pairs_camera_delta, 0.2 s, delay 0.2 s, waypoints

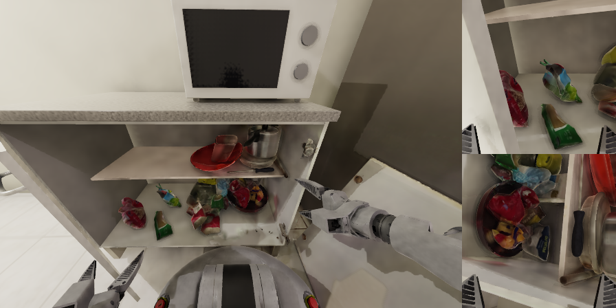R 274 166 511, -21 4 98, -13 -99 2, 119. L -372 351 430, -32 -10 94, 95 0 32, 120. Base. Camera 813, 0 -86 -51

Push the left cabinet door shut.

R: position x=+0 y=+0 z=+0 rotation rx=-0.1 ry=+0.2 rz=-0.3 grip=+1 | L: position x=+20 y=-23 z=+37 rotation rx=-1.2 ry=-0.9 rz=-1.2 grip=-1 | base forward=-1 left=+0 turn_left=+0.0
